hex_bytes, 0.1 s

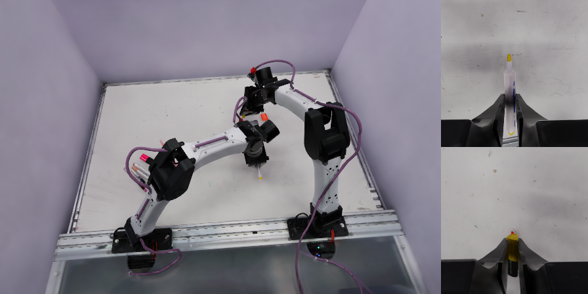R 79 804 610, -47 80 38, 88 45 15, 12. L 123 820 382, 17 95 27, 97 -21 13, 12. Camera 889, -2 87 48, 100 2 0

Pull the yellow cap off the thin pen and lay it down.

7C28A97EB77B7B07CBFFF7CC84088E85F82E829FFF
